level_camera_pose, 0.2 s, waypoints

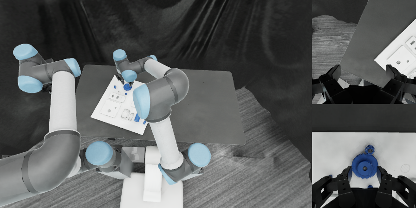R -203 1003 692, 0 100 0, 95 0 -32, 48. L -521 783 493, 0 100 0, 91 0 41, 85. Camera 1056, 1 89 46, 100 -1 0
R449751423500600500595500468048 L370696373500600500591500541085

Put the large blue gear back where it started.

R449754423500600500595500468048
